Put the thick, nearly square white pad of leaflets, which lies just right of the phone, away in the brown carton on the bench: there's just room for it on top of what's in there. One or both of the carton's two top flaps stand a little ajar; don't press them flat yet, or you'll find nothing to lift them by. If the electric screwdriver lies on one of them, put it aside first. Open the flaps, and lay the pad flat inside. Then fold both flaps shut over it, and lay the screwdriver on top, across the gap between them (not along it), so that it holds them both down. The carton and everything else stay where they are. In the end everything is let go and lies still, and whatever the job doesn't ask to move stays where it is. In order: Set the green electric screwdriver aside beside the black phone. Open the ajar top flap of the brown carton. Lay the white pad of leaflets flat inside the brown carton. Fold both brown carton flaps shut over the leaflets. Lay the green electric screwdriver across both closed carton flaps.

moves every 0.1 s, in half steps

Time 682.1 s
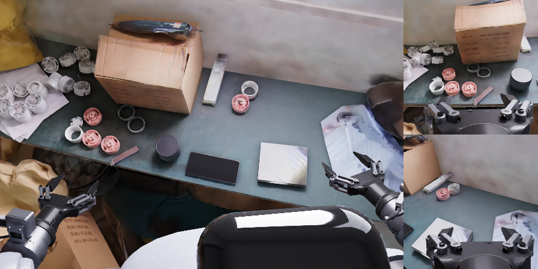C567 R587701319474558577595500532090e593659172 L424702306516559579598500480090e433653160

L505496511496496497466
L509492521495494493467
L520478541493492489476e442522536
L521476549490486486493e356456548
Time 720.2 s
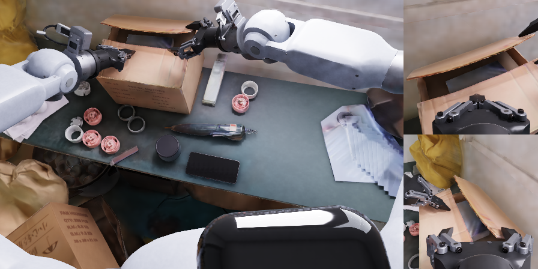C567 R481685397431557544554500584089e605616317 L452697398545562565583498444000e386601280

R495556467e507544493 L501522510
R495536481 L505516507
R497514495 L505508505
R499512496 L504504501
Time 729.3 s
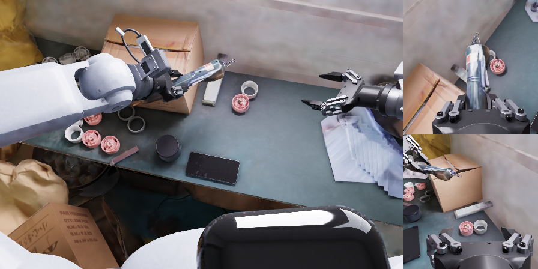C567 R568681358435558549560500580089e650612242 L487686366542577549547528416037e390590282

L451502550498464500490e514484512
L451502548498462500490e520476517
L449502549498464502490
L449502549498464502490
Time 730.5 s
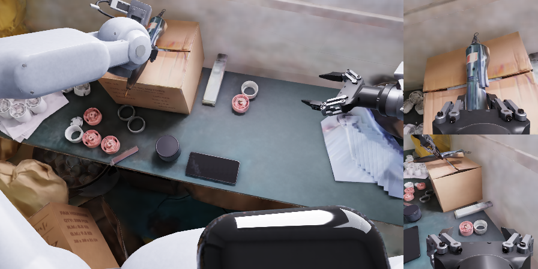C567 R568681358435558549560500580089e650612242 L460688394497581559594522475037e405583295

L477544521502482502490
L492556501498492502490
L494546499
L493520505
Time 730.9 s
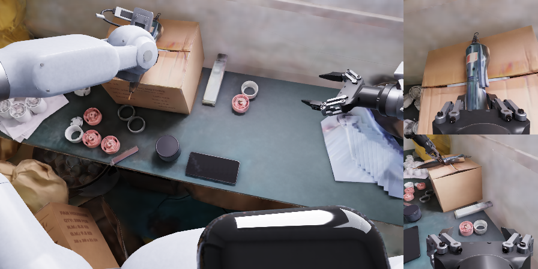C567 R568681358435558549560500580089e650612242 L458695395494581558595522480037e408587299

L494510501
L494508499
L494508499
L494508499
L494506499
L496506499
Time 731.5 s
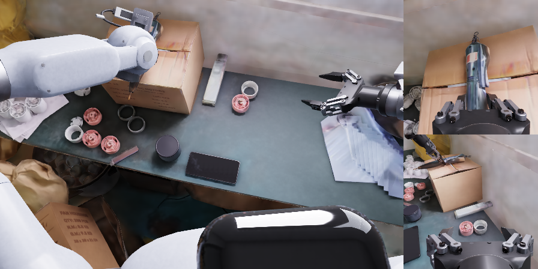C567 R568681358435558549560500580089e650612242 L458696395493581558595522480037e408587299

L496506497
L498504498
L498504498
L498504498
hold
L498500498498500500522
L498496498498500500522
L498494500500500500520
L502490502502500500507
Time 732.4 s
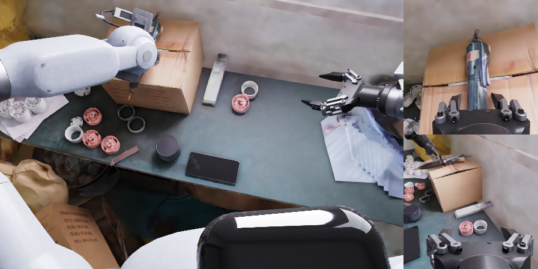C567 R568681358435558549560500580089e650612242 L457696395493581558595523480057e408587299

L503484496
L505478491
L506470483
L507462479e497468481
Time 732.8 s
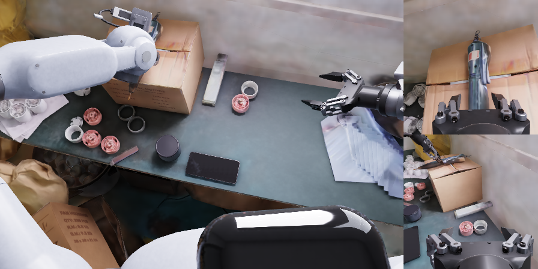C567 R568681358435558549560500580089e650612242 L457693392492581558595523481058e406584297

L511444465e490456470
L510430455
L511436437500502498531
L513448423500502498531
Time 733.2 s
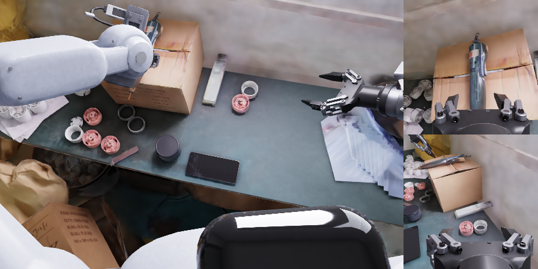C567 R568681358435558549560500580089e650612242 L458682382492581558596523481075e403577290

L513462423500502500522
L514470429500504498506
L511478451
L507484467e497482481
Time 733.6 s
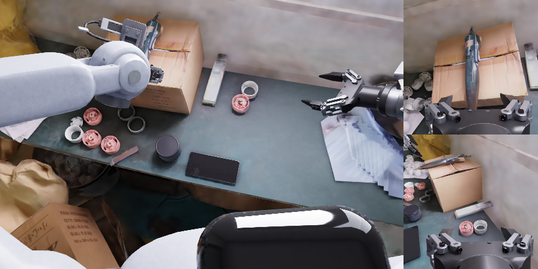C567 R568681358435558549560500580089e650612242 L459677369493581558595522480089e398574283

L504490484e503484492
L505494495
L506496499
L504496499
L504494501
L504494501
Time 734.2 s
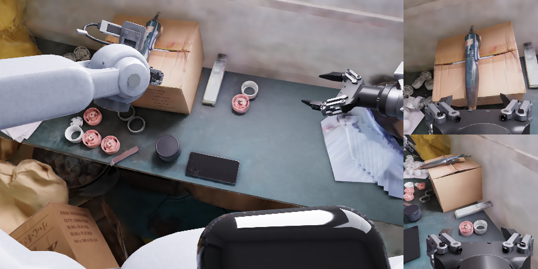C567 R568681358435558549560500580089e650612242 L459676368493581558595522480089e398573282

L504496501
hold
hold
hold
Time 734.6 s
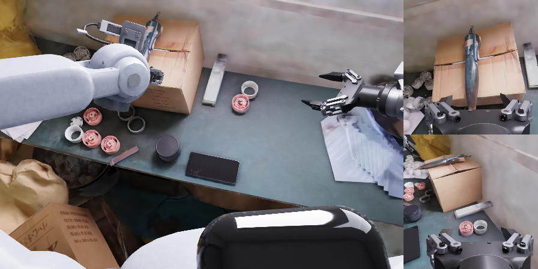C567 R568681358435558549560500580089e650612242 L459676368493581558595522480089e398572282

hold
hold
hold
hold
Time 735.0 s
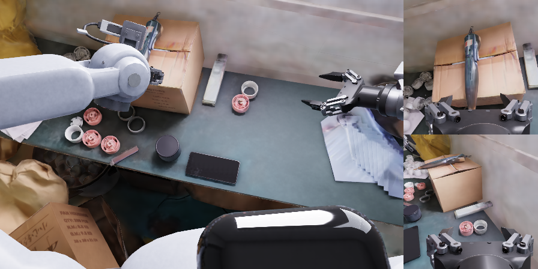C567 R568681358435558549560500580089e650612242 L459676368493581558595522480089e398572282

hold
hold
hold
hold
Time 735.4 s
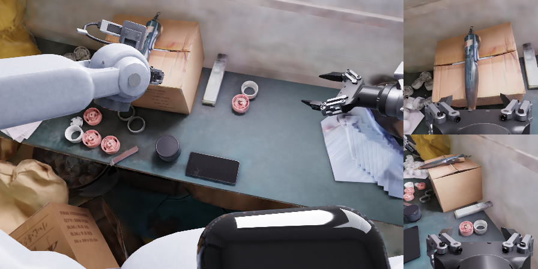C567 R568681358435558549560500580089e650612242 L459676368493581558595522480089e398572282

done
